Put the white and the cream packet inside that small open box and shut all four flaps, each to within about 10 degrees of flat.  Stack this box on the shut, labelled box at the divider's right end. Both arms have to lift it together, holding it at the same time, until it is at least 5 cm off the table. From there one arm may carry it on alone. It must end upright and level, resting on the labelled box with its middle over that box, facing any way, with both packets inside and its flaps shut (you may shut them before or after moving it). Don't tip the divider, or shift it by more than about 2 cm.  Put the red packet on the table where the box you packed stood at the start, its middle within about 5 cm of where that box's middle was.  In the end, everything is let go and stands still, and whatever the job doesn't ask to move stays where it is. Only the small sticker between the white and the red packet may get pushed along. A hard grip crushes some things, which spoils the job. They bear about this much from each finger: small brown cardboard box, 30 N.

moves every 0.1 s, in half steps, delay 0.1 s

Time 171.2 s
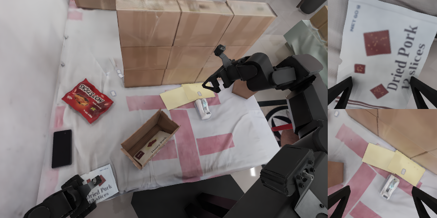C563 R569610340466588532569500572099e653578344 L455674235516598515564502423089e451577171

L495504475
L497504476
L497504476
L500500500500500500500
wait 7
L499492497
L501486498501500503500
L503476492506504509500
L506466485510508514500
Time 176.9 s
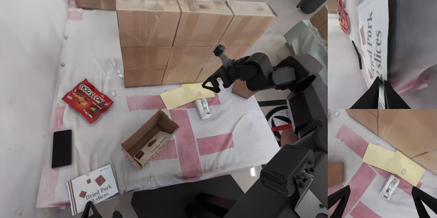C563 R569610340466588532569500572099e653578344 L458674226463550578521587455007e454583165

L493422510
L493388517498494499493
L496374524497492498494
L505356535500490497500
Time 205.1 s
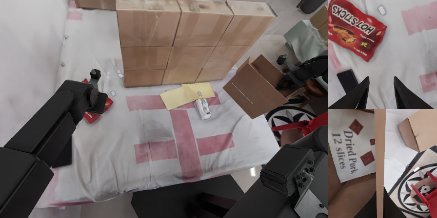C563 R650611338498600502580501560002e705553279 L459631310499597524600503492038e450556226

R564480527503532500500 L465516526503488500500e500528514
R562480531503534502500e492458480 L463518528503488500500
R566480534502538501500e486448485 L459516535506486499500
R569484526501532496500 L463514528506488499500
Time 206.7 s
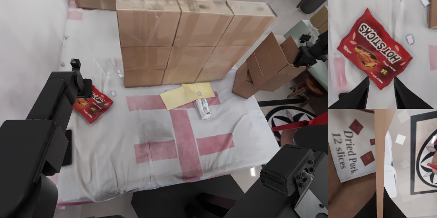C563 R674605366500600499600500498002e696539293 L441642329495595532599500515038e453568241

R512500532503512500500e476472524 L484506506
R521498522501510496500 L487508505
R520484524507510497500 L486508502
R515488520506510499500 L487506501501494498500
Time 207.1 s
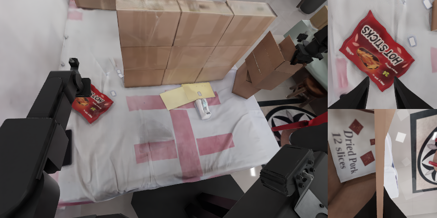C563 R674606370499600498600500493002e693537298 L439642330494594532599500516038e454568242

R513496519503508500500e482478512 L487506505501494498500
R512502521501508498500e480478518 L484510509501494498500
R522496518500508493500 L483510510503492500500
R521482519508508496500 L488506504501494498500
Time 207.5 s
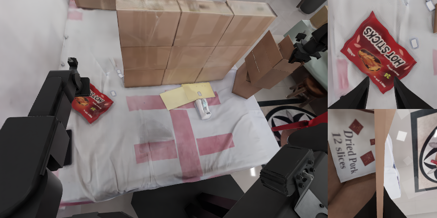C563 R673607372499600496599501490002e690536301 L438643331494594533598501518038e454569243

R515486513507506497500 L490504500
R513492506 L490502500
R513492506 L493502500
R513492506 L493502500
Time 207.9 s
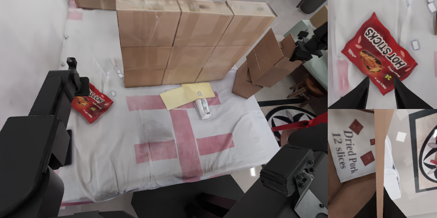C563 R674606373499600498599500488002e690536301 L437643331493594533598500519038e455570244

R513492506 L493504500
R513492506 L494504498
R510494502
R508494503
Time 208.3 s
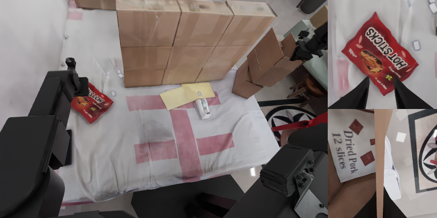C563 R675606374500600499599500487002e690536301 L436644331493594533598500520038e455570244

R504496501
hold
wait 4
R500506500
R500512500
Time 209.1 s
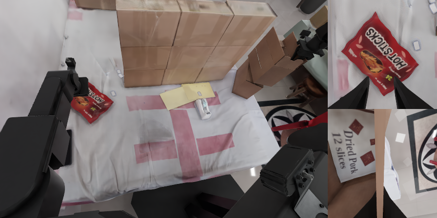C563 R675605374500600500599500487002e690535301 L436644331494594533598500520038e455570244

R498516499
R497516498
R494520498e495496507
R492524497e494498508
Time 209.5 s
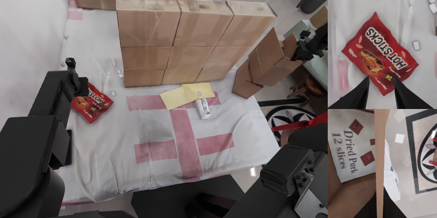C563 R676606375501600501599499486002e690535301 L436644331494594533598500520038e455570244

R496524492
R495512497
R492514497
R492518497
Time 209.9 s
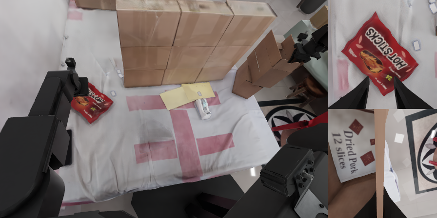C563 R677609375502600500599498486002e689535302 L436644331494594533598500520038e455570244

R491524496
R488522496
R486518495497496505500
R486518495497496505500
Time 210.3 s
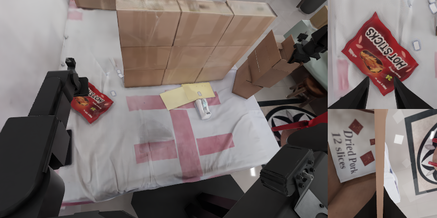C563 R677610375502600501599498486002e689535302 L436644331494594533598500520038e455570244

R487518494
R486518495
R486516495
R488516496
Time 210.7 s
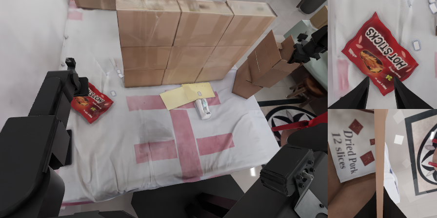C563 R677610375502600502599498486002e689535302 L436644331494594533598500520038e455570244

R500500500500500500500
hold
hold
hold
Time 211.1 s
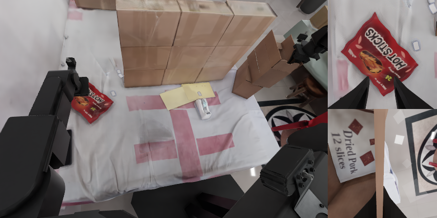C563 R677610375502600502599498486002e690535302 L437644331494594533598500520038e455570244

hold
R500498500499500502538 L497510505
R500496500498500503538 L494520508
R500470503499500502525 L490542518
R502442504502502501506 L493556531
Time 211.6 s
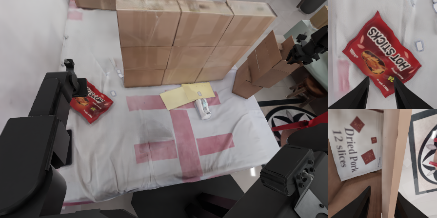C563 R677610374501600499599499487036e690535301 L434646332494594533598499520038e455572246

R505418511518502498500 L492562533
R511406508531502495500 L485560529
R507416500528500495500 L479542520499500504500
R480442479512500496500 L480540515
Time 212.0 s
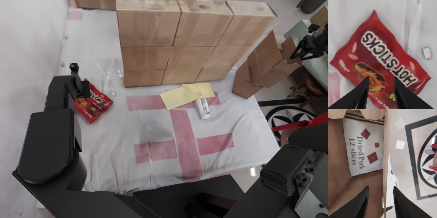C563 R677597376501599511599501486038e690531297 L433658337496594534598498519038e461580255

R458456466 L481542516
R462462474502494497500 L489532512
R461472468505496496500 L494524505
R453490455 L492512501
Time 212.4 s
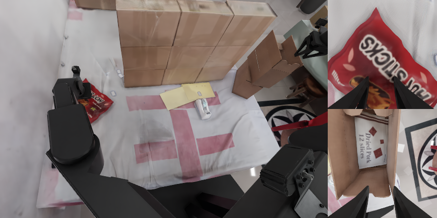C563 R672592371502599514599500485038e690527291 L432665340495594534598498519038e468586262

R440492443501494498500e512502472 L493514503
R455488459501494498500e515510479 L505518503
R471500468504492501500 L509518504
R486522461 L509522501
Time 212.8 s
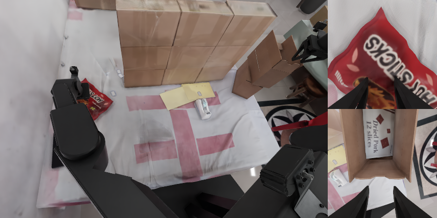C563 R663592363502599515599500485038e692527287 L429666340494594535598499520038e470588264

R493534468 L517518497
R496534488 L523518492
R503520519e510530524 L547516479495510497500
R501512540e507538539 L555512470494510498500
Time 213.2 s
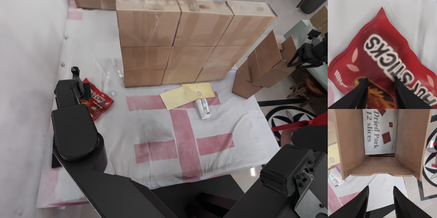C563 R663597360503599515599499487038e693529287 L431667340492593535598500522038e468587262

R500512556 L567512466494512498500e449496433
R513510558 L574510467495514497500e459502440
R513522548 L583512468499512492500
R510532541 L578512464496512495500
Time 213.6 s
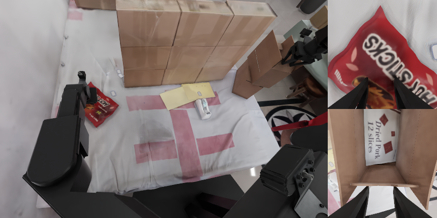C563 R663602368502599514599500488038e694535294 L439667334492594533598501520038e460586252

R508532527 L577512463495512497500
R506528519 L572510463494510498500
R508514510 L569510460494510498500
R508506506 L569510458496512499500
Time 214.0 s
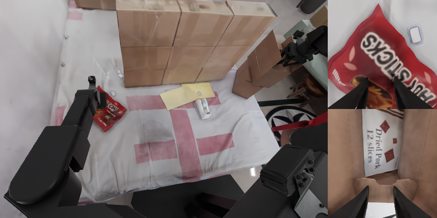C563 R663608373501599515599501487038e693539299 L452667329495595532599499517038e456585244

R508472510e490480500 L560510459496510499500e486512468
R509440516e487468498 L556512461496508499500e489514470
R513428519 L549514468498506496500
R529424535507506497500 L546510469497508498500
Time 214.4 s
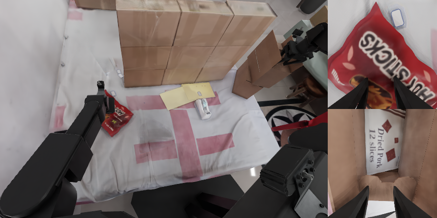C563 R662604374501599512599501489038e692538300 L459667324496595531599500515038e454586240

R535432544505504496500 L544508465496506499500
R538438546505506496500e470454508 L544508465496506499500
R556456539506506499500e474456502 L547510464496508499500
R583468531505506493500 L549510461496508499500
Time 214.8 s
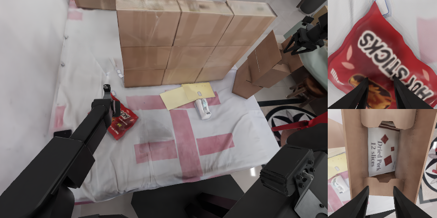C563 R666595380499599512599502490038e689534301 L466667320497595531599499513038e453586238

R572478526505508496500 L541510465496506499500
R548508512502508497500 L546512462496506499500
R528534502e500504503 L551510458494506501500
R490532503e496504509 L562510450494510498500
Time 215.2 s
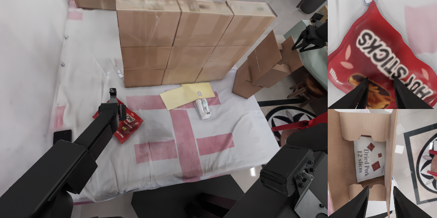C563 R676594384502599515599500487038e688532301 L473667316497595530599500513038e452587236

R456516503 L563510449494510498500e497520481
R438512508 L561512448496508499500e498524482
R439520504502494501500 L564512450495506497500
R457536502 L561508450494508498500
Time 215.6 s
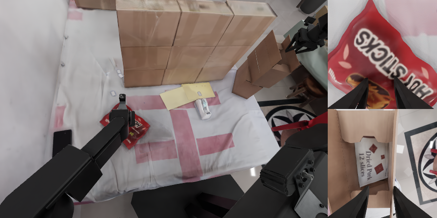C563 R671599385503599515599500484039e687534304 L483667309497596528599500510038e452590235

R471546499 L561508450494510498500
R484504499 L563508449495510497500
R487456498 L563508449496508499500
R481420506 L563508449496508499500
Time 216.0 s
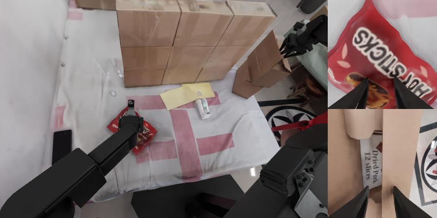C563 R665603385501599513599501486039e687536307 L493667302497596527600501508038e452592235

R479408510505500496500 L567508449495510497500e507528500
R486438510 L550508464495510497500e506524499
R469468513 L553508466495508494500
R446486511 L555506463496506499500
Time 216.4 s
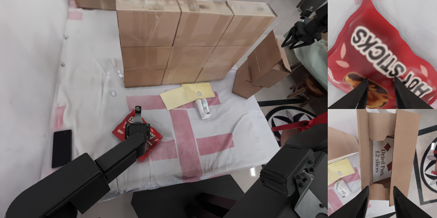C563 R661593386501599514599501486039e684531306 L499668296498597525600501507038e453594234

R453486508 L554506467497510498500
R469506503502494497500 L564508464495512494500
R479530502 L560508459495508497500
R506532495 L574508454495512497500
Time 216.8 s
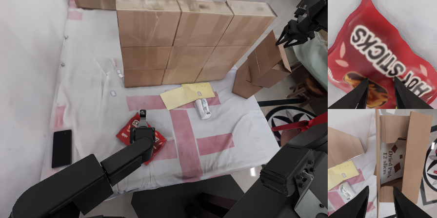C563 R655594388502599516599500485039e681530310 L505668292497597525600501507038e454596236

R535520488 L579508450493514495500
R553512493 L569508453492512497500
R548514497 L560508459494510498500
R537532499 L544496472497510498500e512516514
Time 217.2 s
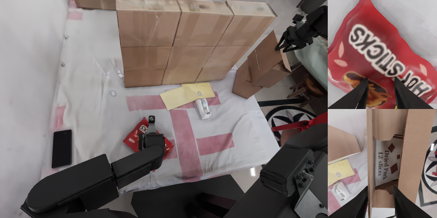C563 R660599386502599515599500488039e685534308 L514668286498597523600501505038e457599240

R527544500 L530488477495508497500e505506506
R514540500 L519460487498504496500
R507530500 L515432493
R504514501 L513436506506506499500
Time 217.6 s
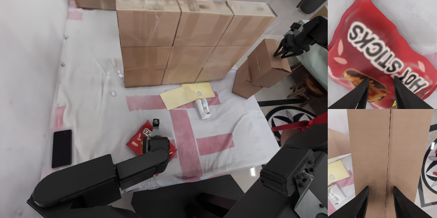C563 R664607385502599514599500487039e687538308 L518665281499598518600500503038e458600242

R504506501 L511434508506506499500
R504508501 L513430499501506498500
R503510500 L514432508508508499500
R503510500 L514446508508506499500
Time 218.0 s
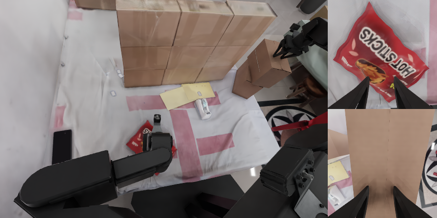C563 R665608385501599515599501487039e687539308 L517651283499598521600501503038e456591243

R503508500 L514460498
R503478500 L512468501503506500500
R503448500 L510480502504506501500
R502436504 L513492499
